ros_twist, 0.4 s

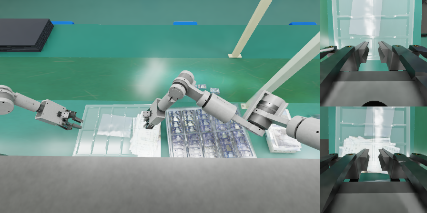R 400 87 127, 1 40 -92, 100 2 1, 22. L 397 456 113, 0 -37 -93, -100 -1 0, 22. Base. Camera 107 2 898, 46 1 -89, 1 -100 -1

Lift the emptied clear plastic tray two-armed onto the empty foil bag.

right_twist: {linear: {x: -0.003, y: -0.009, z: 0.016}, angular: {x: -0.01, y: 0.01, z: 0.00}}
right_gripper: {position: 0.023}
left_twist: {linear: {x: -0.001, y: 0.001, z: 0.025}, angular: {x: 0.00, y: 0.01, z: 0.00}}
left_gripper: {position: 0.023}
cmd_vel: {linear: {x: 0.000, y: 0.000}, angular: {z: 0.000}}
